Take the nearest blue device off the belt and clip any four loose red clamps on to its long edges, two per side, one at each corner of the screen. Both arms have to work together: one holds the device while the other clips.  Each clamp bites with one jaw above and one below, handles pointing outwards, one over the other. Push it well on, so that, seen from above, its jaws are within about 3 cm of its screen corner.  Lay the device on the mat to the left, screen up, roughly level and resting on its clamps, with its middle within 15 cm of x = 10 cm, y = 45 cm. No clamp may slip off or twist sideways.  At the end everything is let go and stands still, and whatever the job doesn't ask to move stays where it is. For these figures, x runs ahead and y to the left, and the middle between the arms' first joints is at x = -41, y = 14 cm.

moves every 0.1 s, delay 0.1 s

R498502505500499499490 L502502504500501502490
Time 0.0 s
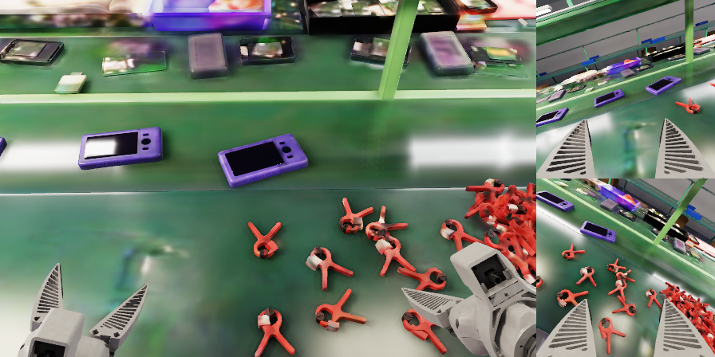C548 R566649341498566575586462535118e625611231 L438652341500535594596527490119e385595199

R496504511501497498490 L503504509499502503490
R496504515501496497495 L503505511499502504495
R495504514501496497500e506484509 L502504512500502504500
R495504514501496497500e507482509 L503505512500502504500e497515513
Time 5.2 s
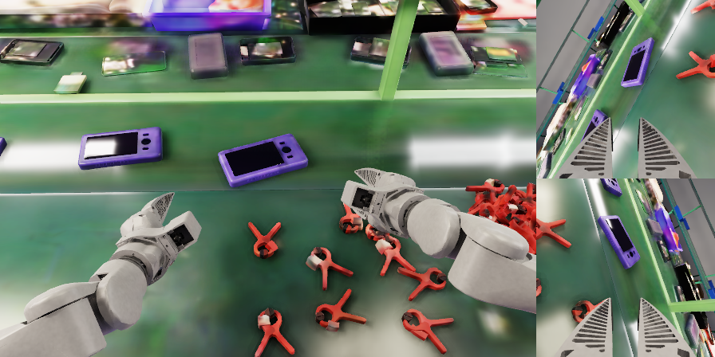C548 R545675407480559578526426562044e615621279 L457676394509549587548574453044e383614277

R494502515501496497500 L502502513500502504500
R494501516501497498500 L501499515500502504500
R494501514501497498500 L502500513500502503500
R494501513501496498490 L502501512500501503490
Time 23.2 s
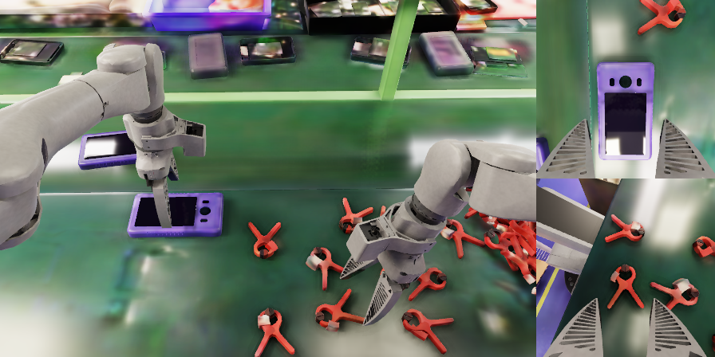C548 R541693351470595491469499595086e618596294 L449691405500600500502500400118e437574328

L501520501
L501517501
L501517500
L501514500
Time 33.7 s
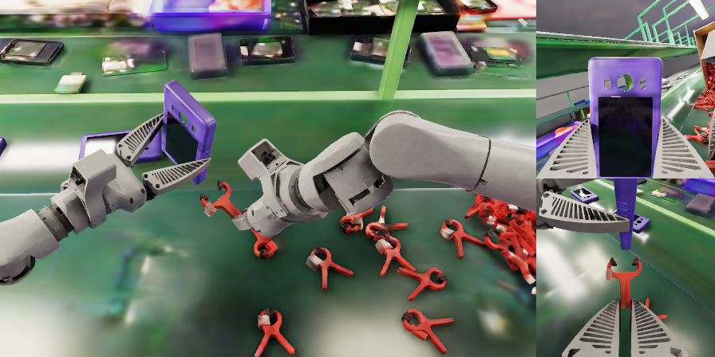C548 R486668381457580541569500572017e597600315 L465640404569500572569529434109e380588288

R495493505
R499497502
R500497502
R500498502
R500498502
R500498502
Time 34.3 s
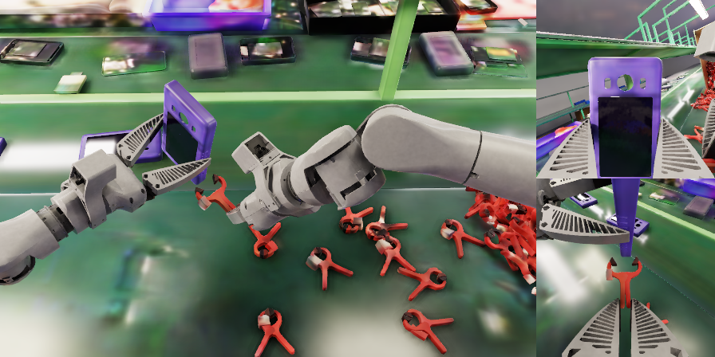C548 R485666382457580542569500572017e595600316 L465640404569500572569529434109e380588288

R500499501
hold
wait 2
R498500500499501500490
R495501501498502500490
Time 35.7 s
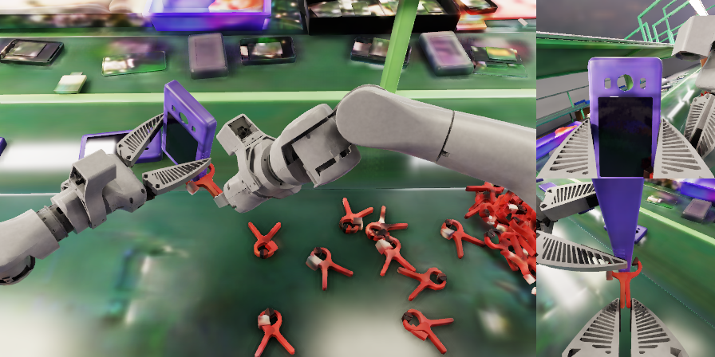C548 R478663389458580542571501570017e587598321 L464640404569500572569529434109e380588288

R496500501500500500509
R498500500 L503500498
R499500499500500500514 L503499498
R499500499500499500506 L503500498
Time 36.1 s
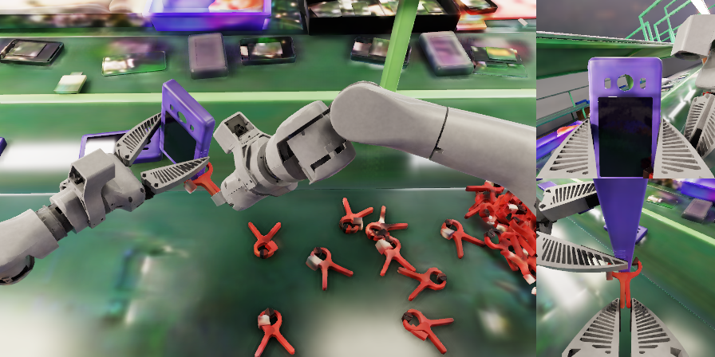C548 R477663389458581542571501570022e586598321 L464640405569500573570529434109e380588288

R499500499500499500507 L503500498
L503499498
R500500499500500500509 L503499499
R500500499500500500506 L502500499
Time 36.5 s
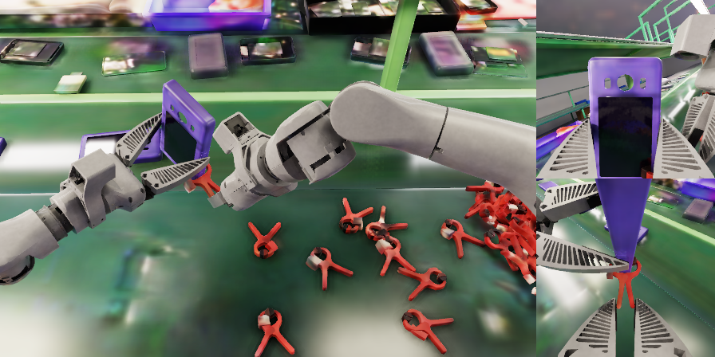C548 R477663389458581542571501570032e586598321 L464640405569500573570529434109e380588288

R500500499500500500518 L502500499
R501501499500500500515
R508494492500500500530
R515488486500500500524
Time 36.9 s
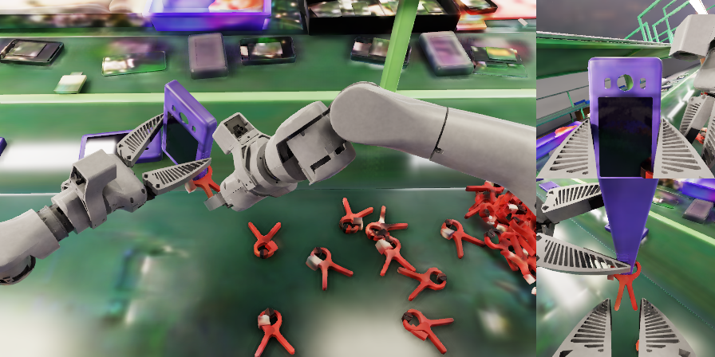C548 R478663387458581541571501571059e588597321 L465640404569500572569529434109e380588288

R523480481500500500529
R528477477500500500518
R520485486501500500510
R509495497
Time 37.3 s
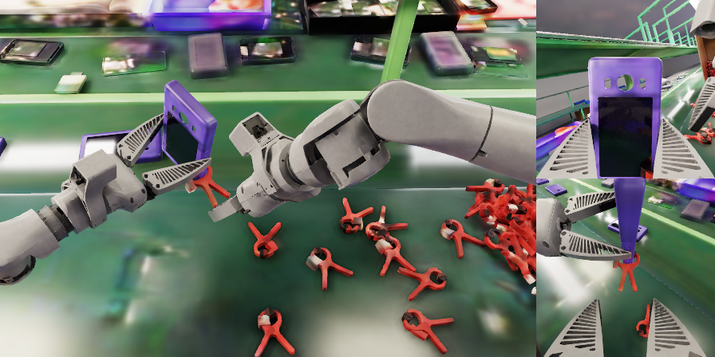C548 R486655380457580541571501571086e595595318 L465640404569500572569529434109e380588288

R502499500
hold
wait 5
R502504495499502499500
R504508491498504499500
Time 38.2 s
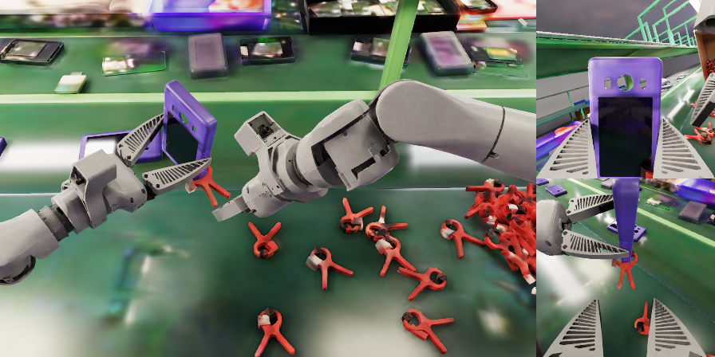C548 R487655380458581542572500570086e597594317 L465640404569500572569529434109e380588288

R503511488497505499500
R503513486497505499500
R503512486497505499500e504492499
R503513485497505499500e504488500
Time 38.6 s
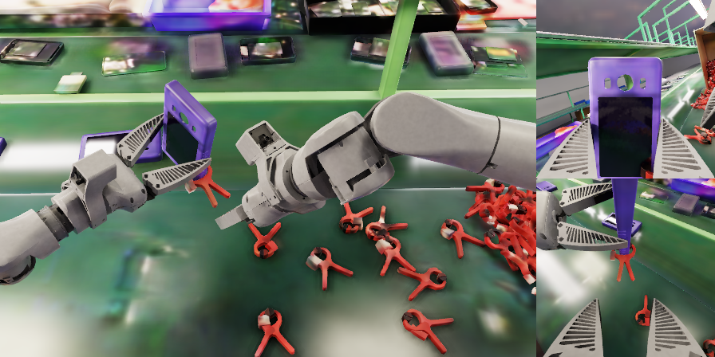C548 R488661374463583541576502565086e597594316 L465640404569500572569529434109e380588288

R503504492499505499500
R502505491499505499500
R503509489498505499500
R502511486497505499500e502486501
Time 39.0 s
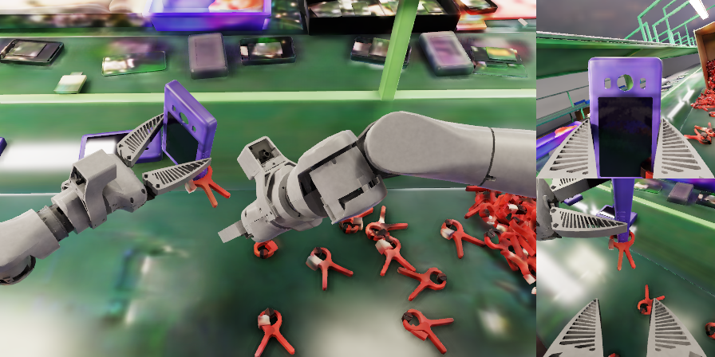C548 R490662372467584543580501560086e598592316 L465640404569500572569529434109e380588288

R503513485497505499500e502481502
R501501492499505500500
R501503491499505499500
R502509488498505499500
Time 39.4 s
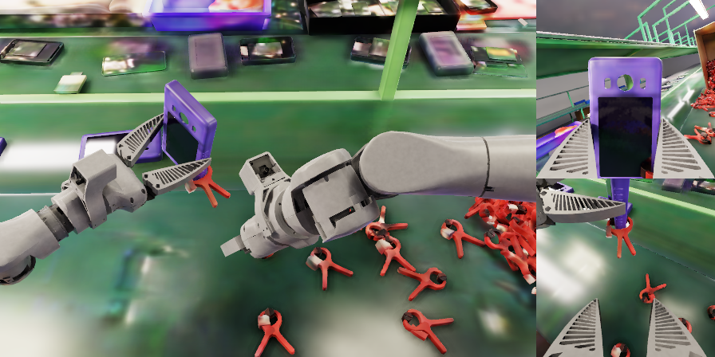C548 R492666367472586543585502553086e598587316 L465640404569500572569529434109e380588288

R502511486497504499500e499485503
R503513485496504499500e498481503
R501502492499505500500
R501505491499505499500
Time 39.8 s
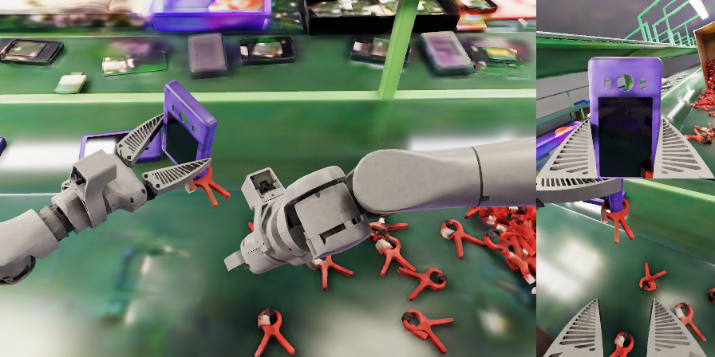C548 R493670362475588541588502548086e598584317 L465640404569500572569529434109e380588288

R503510487498505499500e494483505
R502507489498505499500
R501504491498504499500
R503508490498504499500e492483505
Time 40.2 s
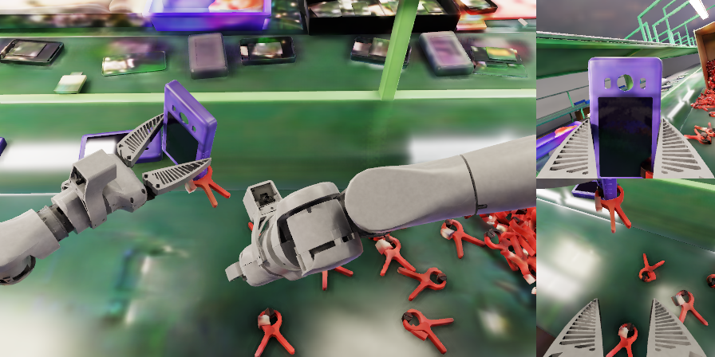C548 R494674357480590539591502541086e596579319 L465640404569500572569529434109e380588288

R503508489498505499500e491482505
R501505490499505499500
R502507489499505499500
R504510487498505499500e490488505
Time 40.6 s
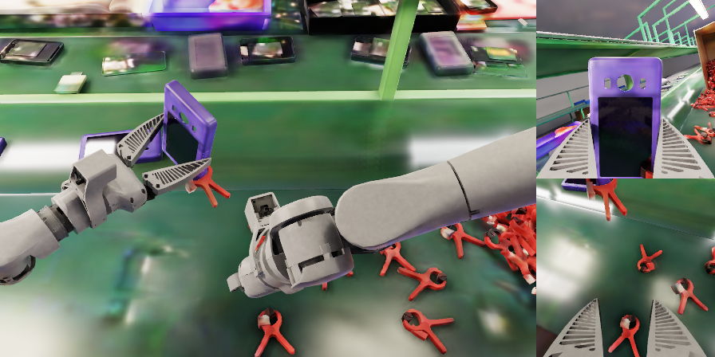C548 R496677353483591538594502535086e593575320 L465640404569500572569529434109e380588288

R503509489498505499500e488485506
R501507491498504499500
R502508490498504499500
R504510488498505498500e487489505
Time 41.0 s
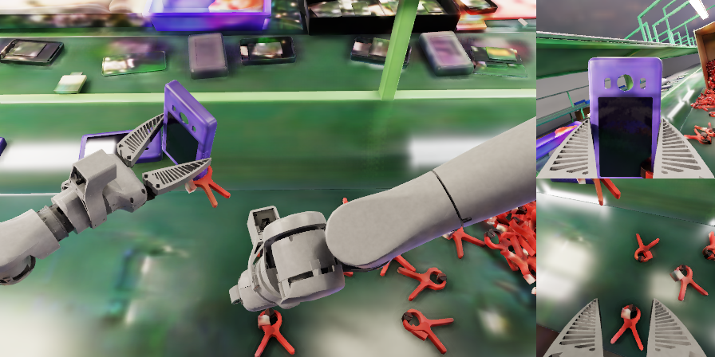C548 R497680349487592537596502529086e589572322 L465640404569500572569529434109e380588288

R505512485497505498500e484486506
R502507489499504499500
R503508489499505499500
R505510487498505499500e485490505
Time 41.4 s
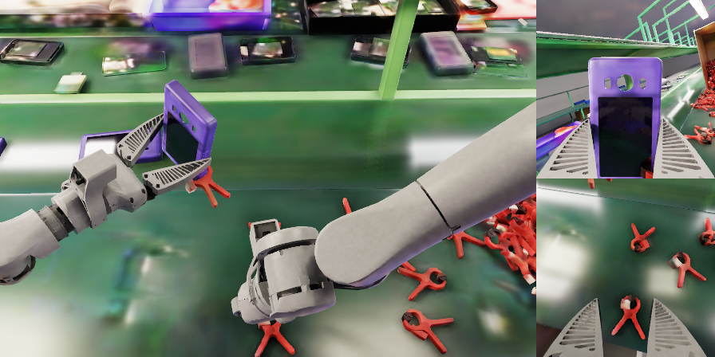C548 R499683344492593535598500521086e584568324 L465640404569500572569529434109e380588288

R504512486497505499500e482485505
R501504496
R501503496
R503505493499501499500e489489502
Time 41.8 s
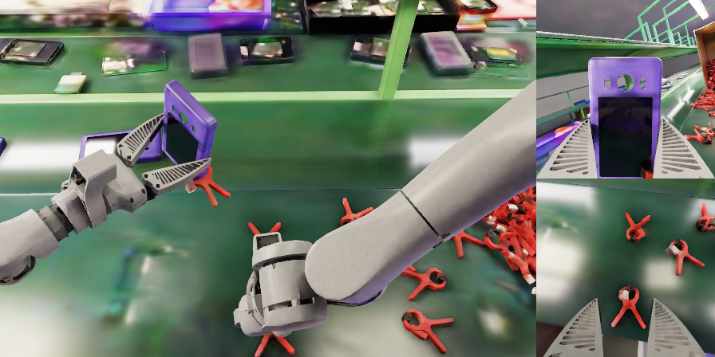C548 R500687340495594533599500517086e580565325 L465640404569500572569529434109e380588288

R503506492e487487502
R501504496500501500500
R502504495
R503505494
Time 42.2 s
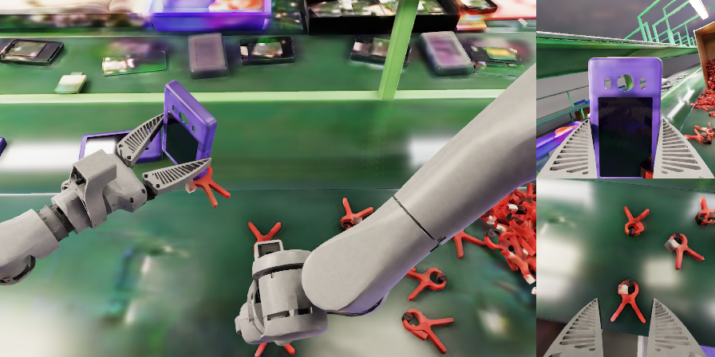C548 R501688338495594532599499516086e577563326 L465640404569500572569529434109e380588288

R503506493e492497502
R502506494500501500500e491496502
R502503497
R502503497
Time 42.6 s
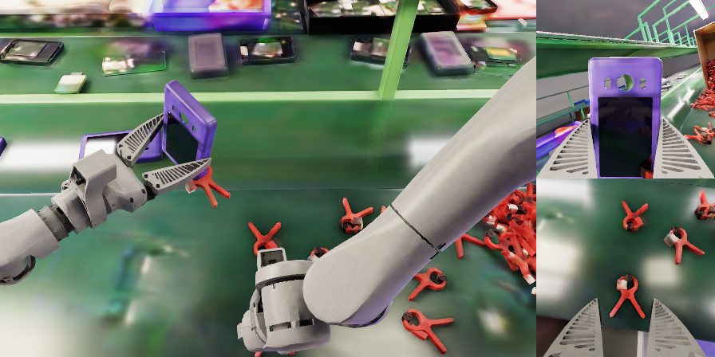C548 R501690335496595532599499515086e575563326 L465640404569500572569529434109e380588288

R502504496499501499500
R501504496
R501503497
R501503497
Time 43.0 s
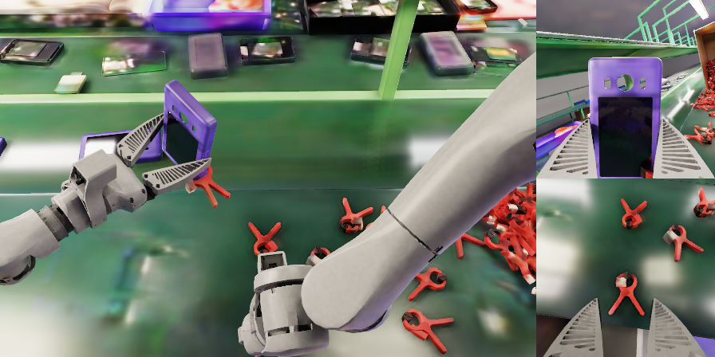C548 R502690334497595532599499514086e574563326 L465640404569500572569529434109e380588288

R501503497
R502504496
R502504496
R503504496
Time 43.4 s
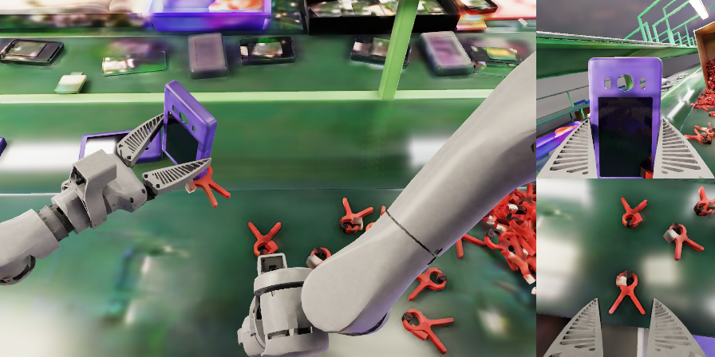C548 R502691334496595532599499514086e574563326 L465640404569500572569529434109e380588288

R503504497
R502504497500501500500
R502503497
R503504496
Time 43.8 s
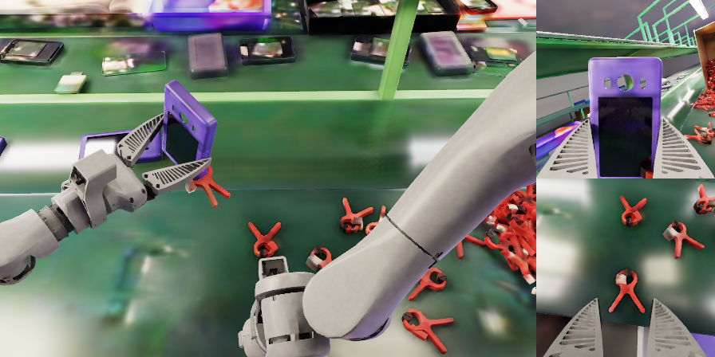C548 R502691333496595532599499514086e574564326 L465640404569500572569529434109e380588288

R503504496
R502503497499501499500
R502503498
R500502499
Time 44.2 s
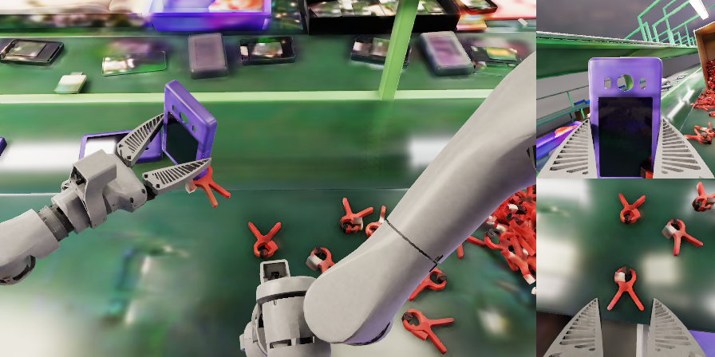C548 R503692332497595532599499513086e574564327 L465640404569500572569529434109e380588288

R501502498
R501502498
R501501499
hold
hold
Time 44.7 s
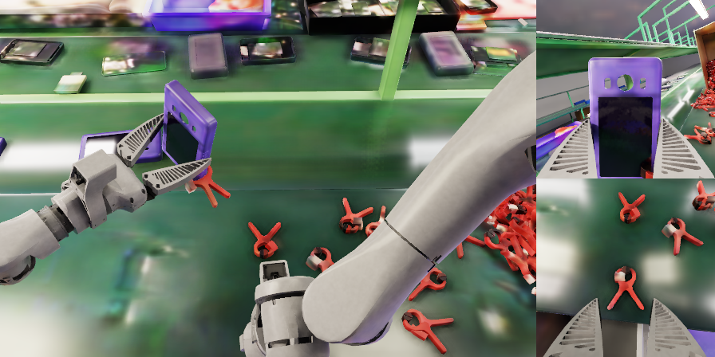C548 R503692332497595531599499513086e573565327 L465640404569500572569529434109e380588288

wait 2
R500506499
R500512499
R500516499
R499512499
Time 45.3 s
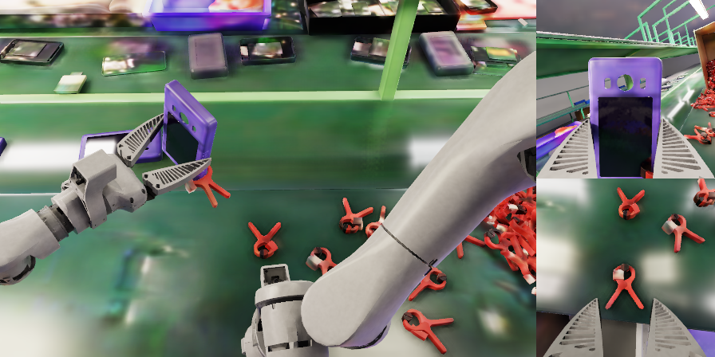C548 R503696331498595531599498513086e572567327 L465640404569500572569529434109e380588288

R499510499
R499509501
R499506501500500501485
R498502501500500501485
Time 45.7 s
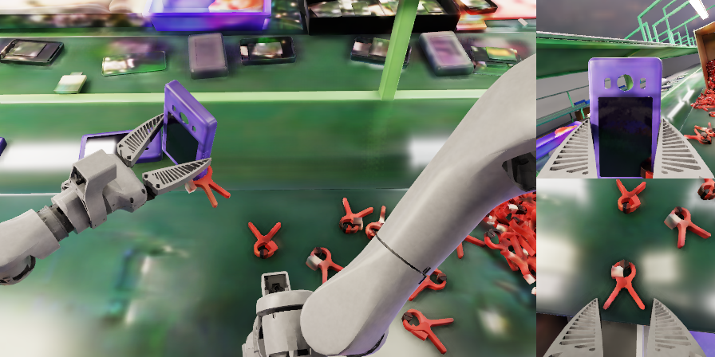C548 R503699331498595531599498513083e572569328 L465640404569500572569529434109e380588288

R499500501500501501491
hold
hold
hold
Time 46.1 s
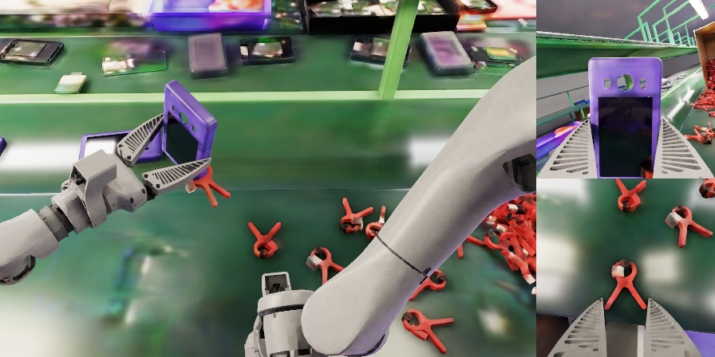C548 R503700331497595531599499512070e572569328 L465640404569500572569529434109e380588288

R499499501501500500493
R499499501501500500493
R499498500500499500487
R500498500500500500490
R500497500500500500482
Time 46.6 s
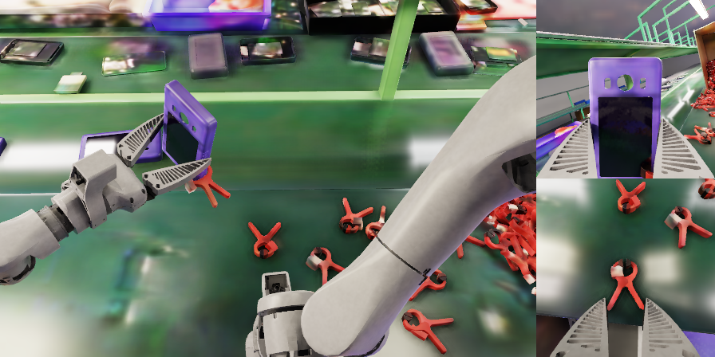C548 R503699331497595531599499512057e572569328 L465640404569500572569529434109e380588288

R499497500500500500487
R499497501500500500460
R500497501500499500460
R500498502501500500471
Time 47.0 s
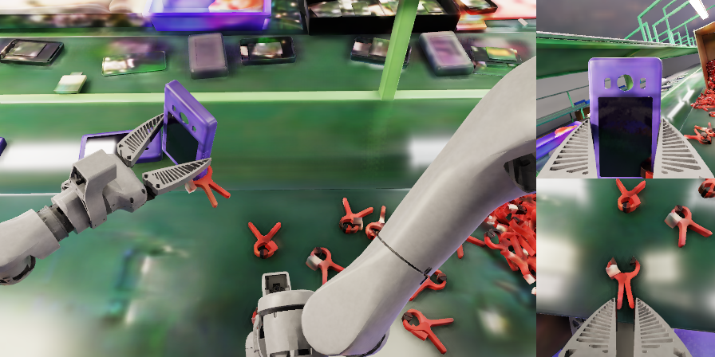C548 R503699331497595531599499512023e572569328 L465640404569500572569529434109e380588288

R499498502501500500483e495496500
R499499501501500500483
R500499501500500500483
R500488503500499500490
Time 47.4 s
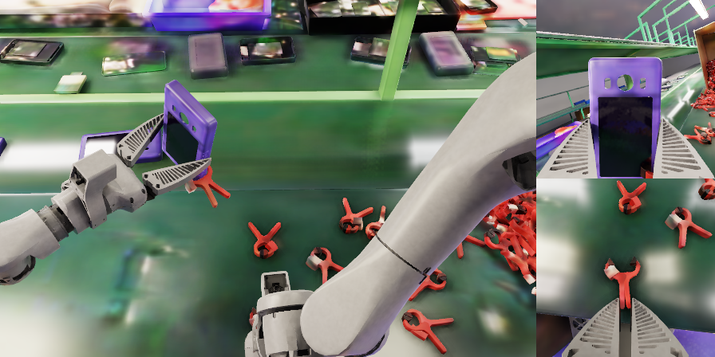C548 R503699331497595531599499512017e572567327 L465640404569500572569529434109e380588288

R500476505501498500490
R496466516503493502490
R496464526505490502490
R494462533506488503490
